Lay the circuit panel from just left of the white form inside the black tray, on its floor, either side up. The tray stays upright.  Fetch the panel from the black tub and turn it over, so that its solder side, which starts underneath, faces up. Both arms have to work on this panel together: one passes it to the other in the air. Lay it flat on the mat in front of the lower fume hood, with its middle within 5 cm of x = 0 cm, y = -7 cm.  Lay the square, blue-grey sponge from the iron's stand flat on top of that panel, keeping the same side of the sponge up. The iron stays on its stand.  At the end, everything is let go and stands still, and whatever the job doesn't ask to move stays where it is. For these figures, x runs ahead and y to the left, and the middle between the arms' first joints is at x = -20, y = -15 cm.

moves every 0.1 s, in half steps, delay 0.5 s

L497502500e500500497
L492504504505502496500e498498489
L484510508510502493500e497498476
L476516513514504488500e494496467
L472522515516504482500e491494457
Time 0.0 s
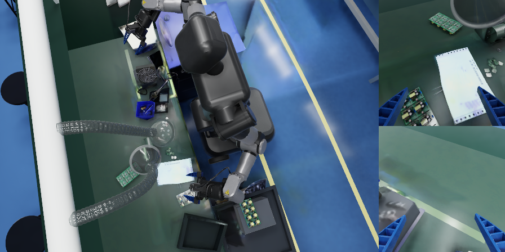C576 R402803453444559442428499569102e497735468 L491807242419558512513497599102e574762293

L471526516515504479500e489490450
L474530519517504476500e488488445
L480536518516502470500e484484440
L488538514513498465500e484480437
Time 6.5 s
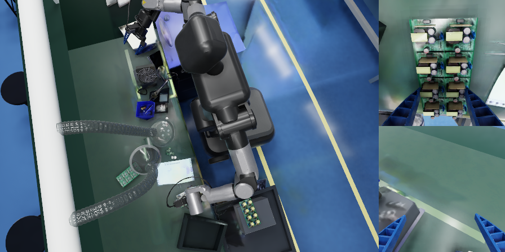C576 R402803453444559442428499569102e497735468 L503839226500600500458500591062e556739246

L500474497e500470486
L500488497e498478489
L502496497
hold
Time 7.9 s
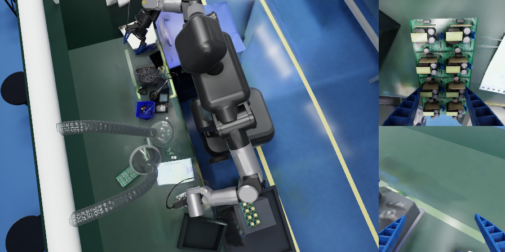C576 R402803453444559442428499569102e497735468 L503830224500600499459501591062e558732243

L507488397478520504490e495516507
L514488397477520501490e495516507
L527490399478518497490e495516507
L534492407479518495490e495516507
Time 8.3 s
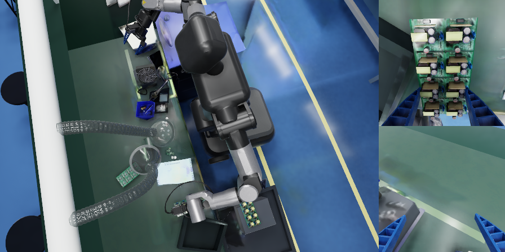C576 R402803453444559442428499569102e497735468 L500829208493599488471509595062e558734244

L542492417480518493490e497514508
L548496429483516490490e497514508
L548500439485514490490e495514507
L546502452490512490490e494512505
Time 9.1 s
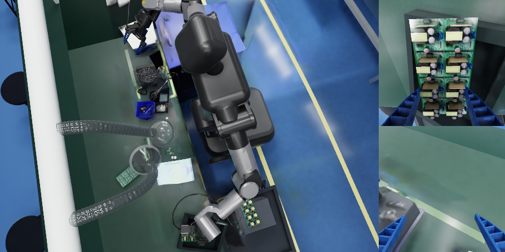C576 R402803453444559442428499569102e497735468 L513826171492592462503538592062e556739247

L504502498
hold
hold
hold
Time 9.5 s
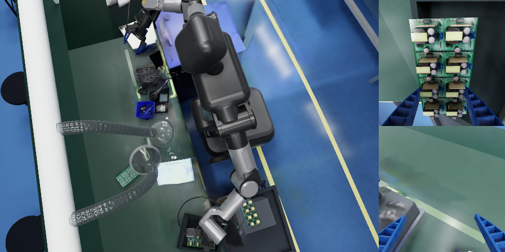C576 R402803453444559442428499569102e497735468 L519826166495591458510542590062e556741247

hold
hold
hold
hold
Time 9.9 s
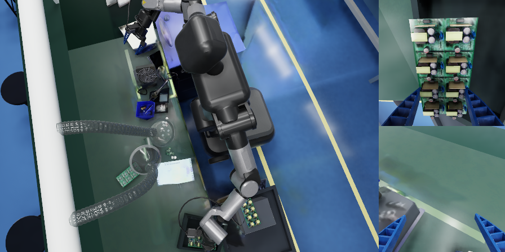C576 R402803453444559442428499569102e497735468 L520826165495591458510542590062e556741248

L498510506503502500490
L496518509
L495522511503502500490
L496518509504502498490
L496516509506502499490
L494514508
L498510503
L499510502
L500510500
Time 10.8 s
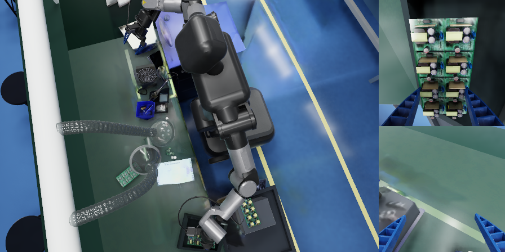C576 R402803453444559442428499569102e497735468 L519830167495592460512540591062e554742248

L500512500
L500510500
L500510500
L500510500
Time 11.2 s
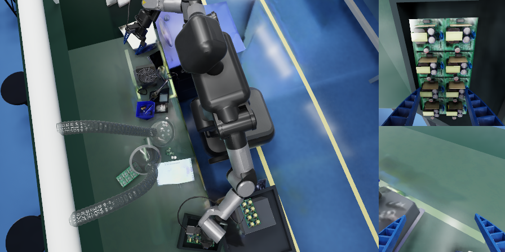C576 R402803453444559442428499569102e497735468 L519832168495592462512539591062e552743248

L500508500
L500508500
L500508500
L499508502
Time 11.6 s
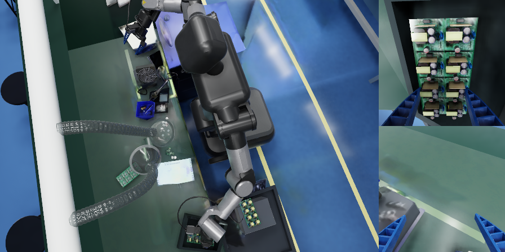C576 R402803453444559442428499569102e497735468 L519835168495592462512539591062e551744248

L500506500
L500506500
L500508500
L500508500
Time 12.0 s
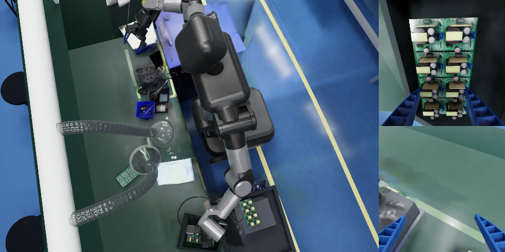C576 R402803453444559442428499569102e497735468 L519836168495592462512539591062e550744248

L500508500
L500506500
L499504502
hold
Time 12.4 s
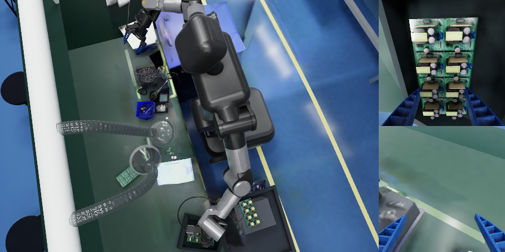C576 R402803453444559442428499569102e497735468 L518838168495592462512539591062e548745248

hold
hold
hold
L500500500500500500516
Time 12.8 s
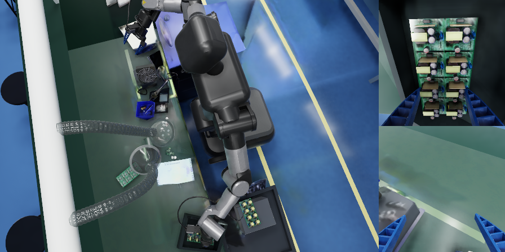C576 R402803453444559442428499569102e497735468 L519839168495592462512539591062e547745248

L500500500500500500516
L500500500500500500514
hold
L500488500
L500476500
L504468498
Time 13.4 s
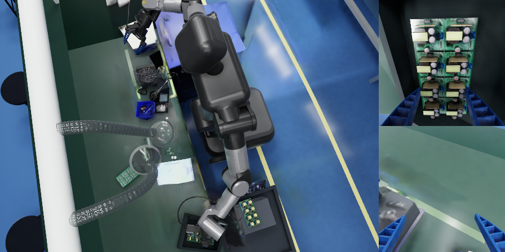C576 R402803453444559442428499569102e497735468 L518839168495592462512539591075e547745249

L506470499
L506480499
L504480498
L503476500
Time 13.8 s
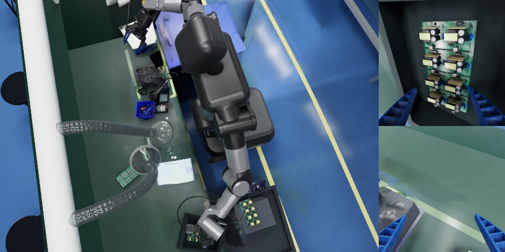C576 R402803453444559442428499569102e497735468 L518837168495592462512538592077e549745248

L503470500
L504470501
L504480498
L503492500
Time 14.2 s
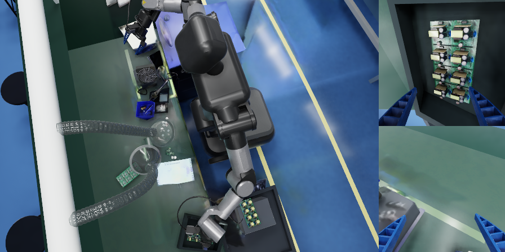C576 R402803453444559442428499569102e497735468 L518832168495592462512538591077e553743248

hold
hold
hold
hold
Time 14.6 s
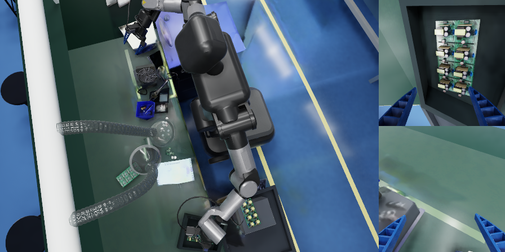C576 R402803453444559442428499569102e497735468 L518827168495592462512539591077e555741247

hold
hold
hold
L506500499498504499500e504498501
